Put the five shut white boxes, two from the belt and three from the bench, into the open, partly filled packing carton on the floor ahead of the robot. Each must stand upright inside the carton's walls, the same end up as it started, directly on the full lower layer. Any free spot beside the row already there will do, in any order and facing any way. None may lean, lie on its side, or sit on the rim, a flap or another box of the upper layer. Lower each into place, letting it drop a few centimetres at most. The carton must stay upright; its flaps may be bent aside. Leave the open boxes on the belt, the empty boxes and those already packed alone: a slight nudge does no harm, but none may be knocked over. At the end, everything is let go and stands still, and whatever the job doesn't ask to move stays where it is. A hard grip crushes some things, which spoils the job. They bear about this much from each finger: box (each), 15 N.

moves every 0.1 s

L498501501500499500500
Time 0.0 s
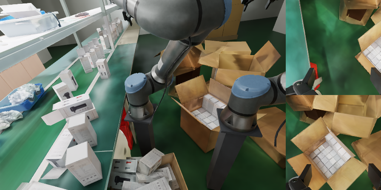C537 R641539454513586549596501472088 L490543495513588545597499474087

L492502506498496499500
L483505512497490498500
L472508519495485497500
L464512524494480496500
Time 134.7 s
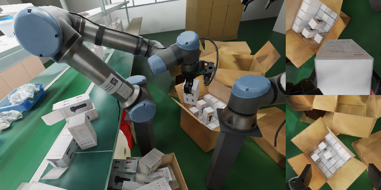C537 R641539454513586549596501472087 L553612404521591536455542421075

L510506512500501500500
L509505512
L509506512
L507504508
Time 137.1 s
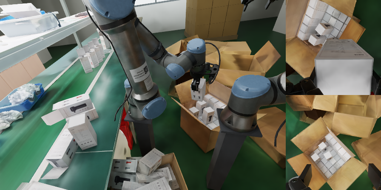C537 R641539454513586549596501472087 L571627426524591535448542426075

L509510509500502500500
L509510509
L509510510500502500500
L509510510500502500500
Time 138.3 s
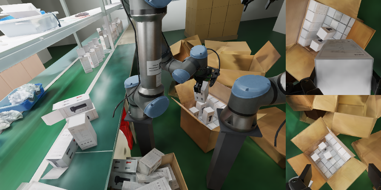C537 R641539454513586549596501472087 L580638435526591533443542430075

L509512507500502500500
L509512507
L509512507500502499500
L506509505
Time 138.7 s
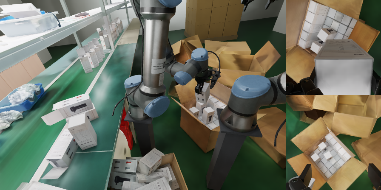C537 R641539454513586549596501472087 L583642437527591532441542431075

L506509505500502500500
L506511504
L508513506500502500500
L508513505500502500500
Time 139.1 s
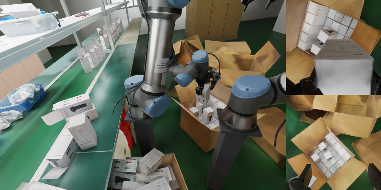C537 R641539454513586549596501472087 L585646439528591532440542432075

L509513506500503500500
L509513505
L508514505500502499500
L508514505500502499500
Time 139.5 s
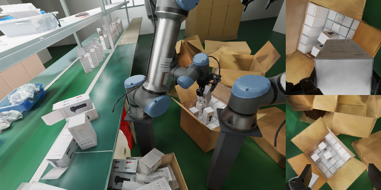C537 R641539454513586549596501472087 L588651441529591531438542434075

L506510504
L506509504
L507511503500501500500
L508514504500502500500
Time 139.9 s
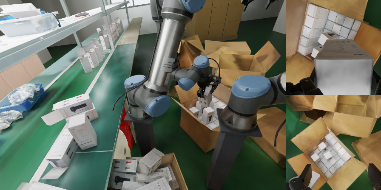C537 R641539454513586549596501472087 L590655442529591531437542435075

L508514504
L508514504500502500500
L508514504499502500500
L508514504499503500500
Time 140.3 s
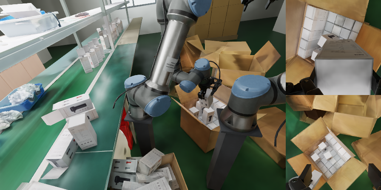C537 R641539454513586549596501472087 L593660444530591529436542436075

L508514505
L506510503
L506510503500501500500
L506511503500502500500
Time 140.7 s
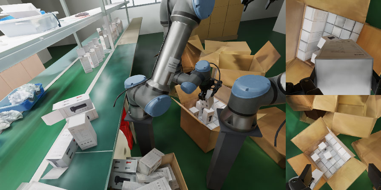C537 R641539454513586549596501472087 L596664445530591529434542437075

L508514503
L508514503500502500500
L508514503
L508515504500502500500
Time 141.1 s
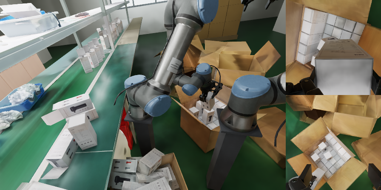C537 R641539454513586549596501472087 L598669446531591528433542438075

L508514504500502500500
L508514503500503500500
L505510502
L505511502
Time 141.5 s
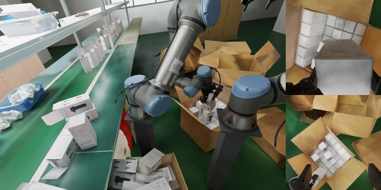C537 R641539454513586549596501472087 L601674448531591527431541440075

L507511503500501499500
L509514504
L508514503500502500500
L507514504
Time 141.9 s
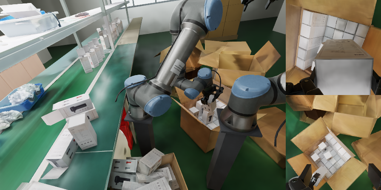C537 R641539454513586549596501472087 L604679449532591527431542441075

L508514503500502500500
L508514503500502500500
L508514503500503500500
L505510502
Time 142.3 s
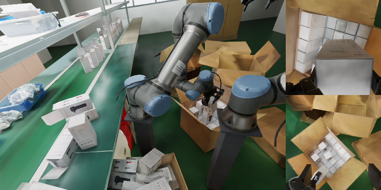C537 R641539454513586549596501472087 L606683450532591526429542443075

L505510502
L505510502
L507511503500501500500
L506509502
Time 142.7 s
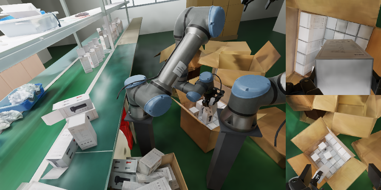C537 R641539454513586549596501472087 L608687451533591526429542444075

L505508502
L504508501500501500500
L504507501
L504506501500502500500
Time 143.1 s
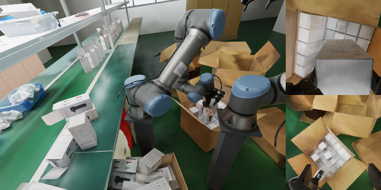C537 R641539454513586549596501472087 L610689452533591526428542444075

L504506501
L503506501
L502506500
L502505500
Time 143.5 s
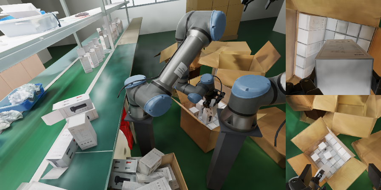C537 R641539454513586549596501472087 L611691452533591525427541445075

L502504500
L502503501
L502503500
L502503501500501500500
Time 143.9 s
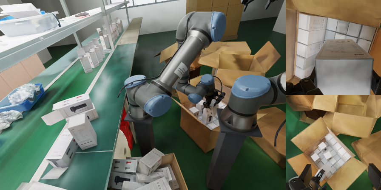C537 R641539454513586549596501472087 L612692453533591525427542445075

L501503500
L501503500
L501503500
L501503500
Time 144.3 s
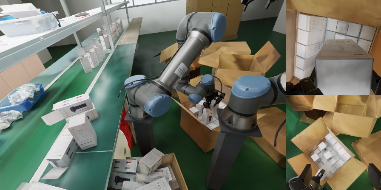C537 R641539454513586549596501472087 L612693453533591525427542446075

L502503500
L502503500
L501504500
L501503500499501500500
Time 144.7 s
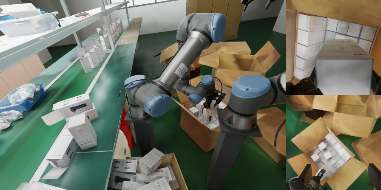C537 R641539454513586549596501472087 L613694453533591525427541446075

L501503500
L501502500
hold
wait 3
L504505501
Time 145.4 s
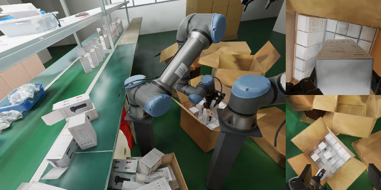C537 R641539454513586549596501472087 L613695453533591524427541446075

L507510503500501500500
L509514503500502501500
L508514503
L508514503
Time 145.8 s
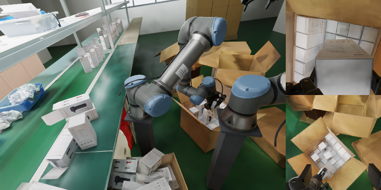C537 R641539454513586549596501472087 L616699454533591523425541447075

L508514503499501501500
L508514502
L508514502499502501500
L505510502
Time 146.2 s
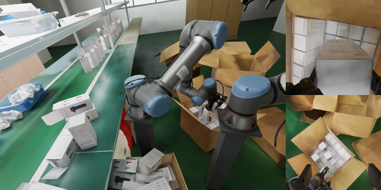C537 R641539454513586549596501472087 L619704456533592522424540448075

L505510502
L506511503499501501500
L508514503
L508514503499502501500
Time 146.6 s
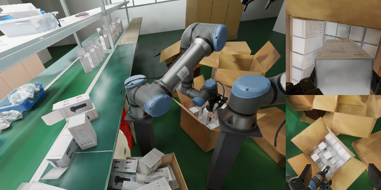C537 R641539454513586549596501472087 L622708457532592521423539449075

L508514503
L508514503500502501500
L508514503
L508514503500502501500
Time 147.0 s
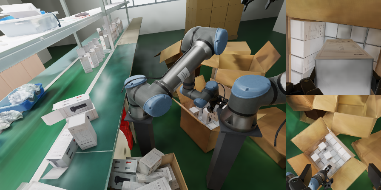C537 R641539454513586549596501472087 L625713458532592521422538450075

L506510502
L505510502
L506512502499501501500
L507515502
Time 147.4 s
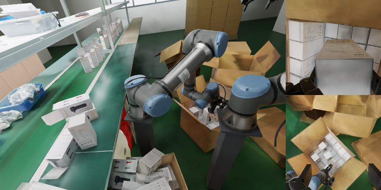C537 R641539454513586549596501472087 L627717459532593520421537451075

L508515502499502501500
L507514502
L508514502499502501500
L507514502
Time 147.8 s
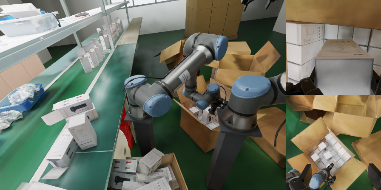C537 R641539454513586549596501472087 L630722460531593518420536452075

L508515502499502501500
L505511502
L505511501
L504512502500501501500
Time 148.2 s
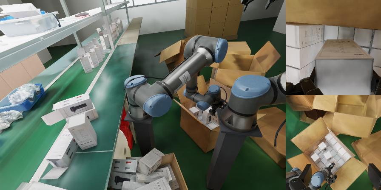C537 R641539454513586549596501472087 L632726461531593517419536453075

L506516503
L506516503500502501500
L506515502
L506515502499502501500
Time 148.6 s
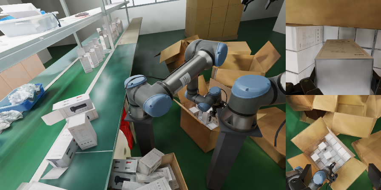C537 R641539454513586549596501472087 L635732462531594517418535455075

L506515502
L506516502499502501500
L503511502
L503511501500502500500
